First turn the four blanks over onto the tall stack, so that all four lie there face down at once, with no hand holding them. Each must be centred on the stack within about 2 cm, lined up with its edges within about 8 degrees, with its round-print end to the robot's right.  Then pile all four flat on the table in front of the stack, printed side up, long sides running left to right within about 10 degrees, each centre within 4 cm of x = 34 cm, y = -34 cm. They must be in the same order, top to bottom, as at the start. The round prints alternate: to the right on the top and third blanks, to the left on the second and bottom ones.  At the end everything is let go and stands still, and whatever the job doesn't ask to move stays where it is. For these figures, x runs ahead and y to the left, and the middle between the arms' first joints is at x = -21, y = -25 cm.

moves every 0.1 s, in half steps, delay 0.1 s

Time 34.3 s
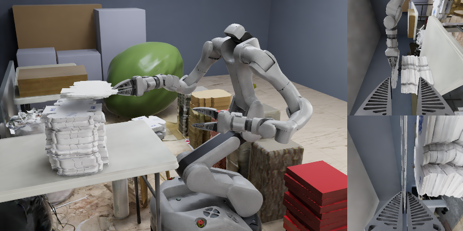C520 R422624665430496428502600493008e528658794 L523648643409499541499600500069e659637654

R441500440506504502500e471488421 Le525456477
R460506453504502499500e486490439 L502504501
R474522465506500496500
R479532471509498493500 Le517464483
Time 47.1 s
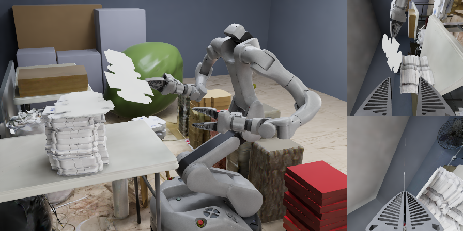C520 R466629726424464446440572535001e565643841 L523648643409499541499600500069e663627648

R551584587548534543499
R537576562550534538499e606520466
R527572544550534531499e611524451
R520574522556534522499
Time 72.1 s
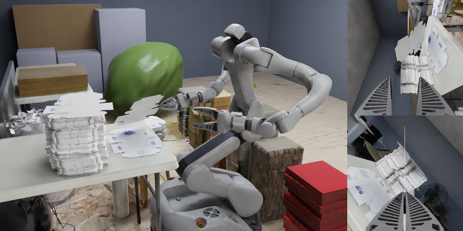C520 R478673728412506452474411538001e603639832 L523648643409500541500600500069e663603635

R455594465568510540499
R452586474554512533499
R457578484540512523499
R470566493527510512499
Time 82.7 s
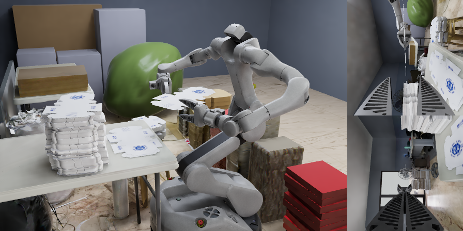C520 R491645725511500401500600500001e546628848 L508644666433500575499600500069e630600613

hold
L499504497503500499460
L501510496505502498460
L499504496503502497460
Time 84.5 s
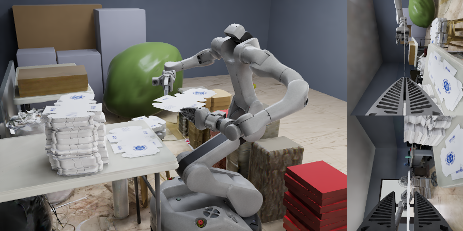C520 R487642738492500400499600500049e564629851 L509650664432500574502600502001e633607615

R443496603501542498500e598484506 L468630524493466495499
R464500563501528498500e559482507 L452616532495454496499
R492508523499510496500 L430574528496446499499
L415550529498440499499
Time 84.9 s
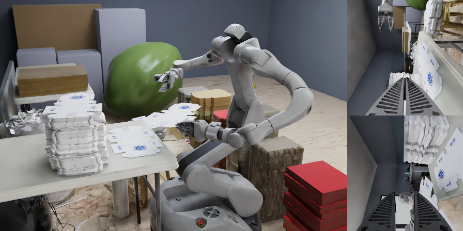C520 R481642751474500403500600500049e576628851 L500673671414506551506600498001e641622626

L403540526498436499499
L401526515497436501499
L407518504499438504499
L431524490501448504499
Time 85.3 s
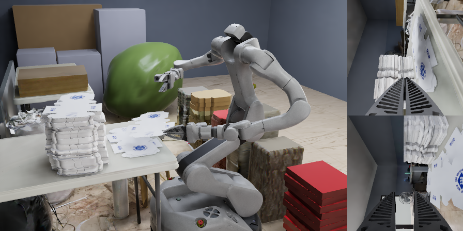C520 R481642751474500403500600500049e577627851 L483684678401509513509600498001e646643647

L456534482501456504499
L477550481499466502499
L486554486501474503499
Re500490506 L491546488501482503499
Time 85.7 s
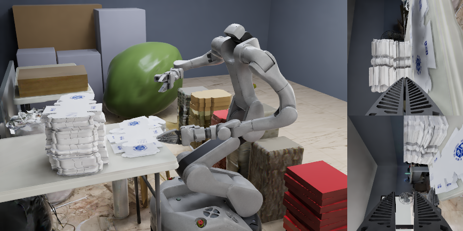C520 R480642751474500404500600500049e577627852 L477695676401508488508600501001e640656667

Re500488506 L495534492499488502499
L496514494
L497500497
L497494497
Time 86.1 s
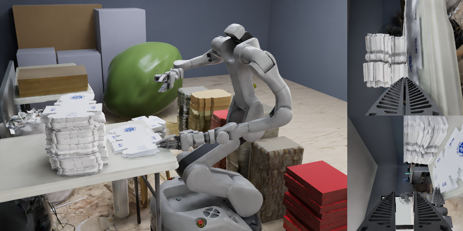C520 R480642751474500404500600500049e577626852 L477699676402508485508600501001e638659671

L499494497
L499494497
L499494497
L498496499
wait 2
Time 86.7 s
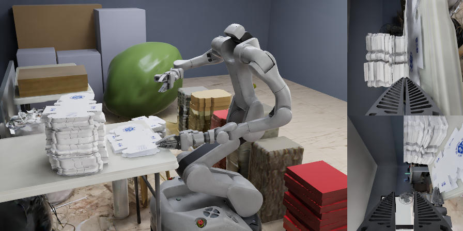C520 R480642751474500404500600500049e576626852 L477698676402507484507600501001e638659671

hold
L500500500502500482524
L500498500507500464524
L512492502508502460518
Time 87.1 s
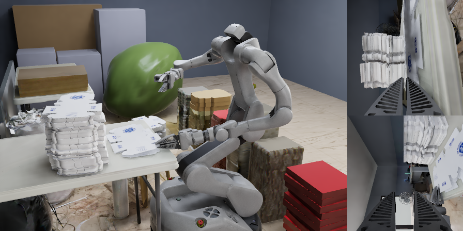C520 R480642751474500404500600500049e576626852 L476699676403520485520598503022e639658670

L524492504506504462500
L542494509503510474500
L553490513501514485500
L568452517501524503500
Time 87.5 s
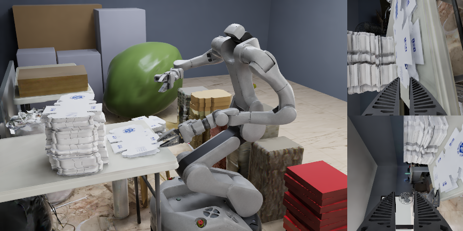C520 R480642751474500404500600500049e576626852 L483697675408538489538592504024e646651665

L578402520499530519500
L595404492499534519500
L609432463501534509500
L575474487500524500500
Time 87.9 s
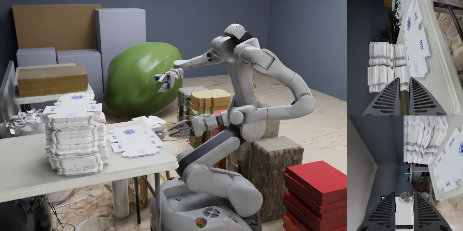C520 R480642751474500404500600500049e576626852 L499676667403525506525597497024e659633651

L536508524502512494500
L509506516
L502502507
L502502507
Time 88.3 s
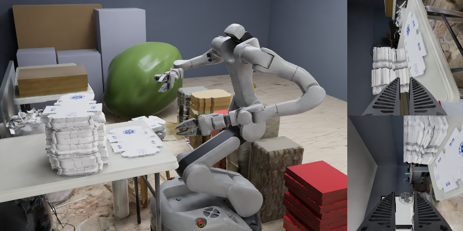C520 R480642751474500404500600500049e576626852 L503677670404527511527596496024e664622645

L502502505
L501502504
hold
hold
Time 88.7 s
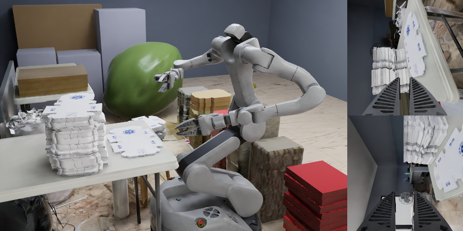C520 R480642751474500404500600500049e576626852 L503677670404527511527596496024e664622645

hold
hold
hold
hold
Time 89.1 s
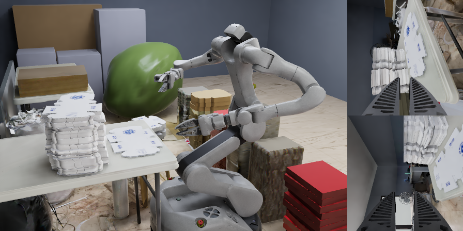C520 R480642751474500404500600500049e576626852 L503677670404527511527596496024e664622645

hold
hold
hold
hold
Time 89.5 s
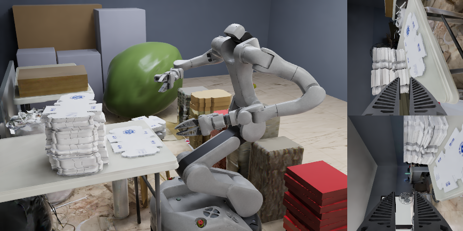C520 R480642751474500404500600500049e576626852 L503677670404527511527596496024e664622645

done
